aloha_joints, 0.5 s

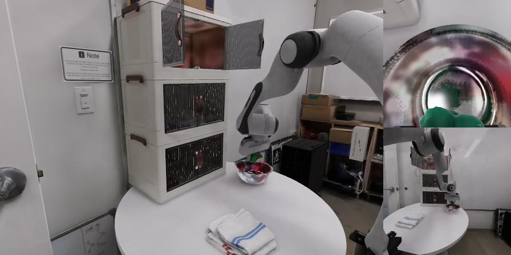R joints -21 51 -8 -100 20 155 11, 577 -330 131, 11 -2 -99, -17 -99 0, 45. Camera 42 605 532, 71 -66 -23, -68 -73 -1
[-0.374, 0.885, -0.143, -1.745, 0.351, 2.709, 0.183, 0.57]

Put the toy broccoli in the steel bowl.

[-0.402, 1.021, -0.122, -1.640, 0.350, 2.739, 0.177, 0.51]
